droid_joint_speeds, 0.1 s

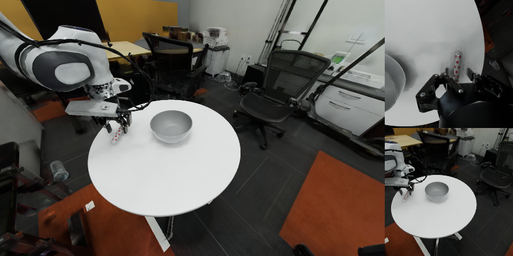R joints 2 29 8 -132 -12 160 -29, 495 114 20, -3 0 -100, -76 65 2, 60. Camera 439 -377 415, 53 53 -67, 74 -67 6

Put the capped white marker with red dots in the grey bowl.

[0.01, 0.00, -0.01, 0.01, -0.01, -0.02, 0.01, 0.32]
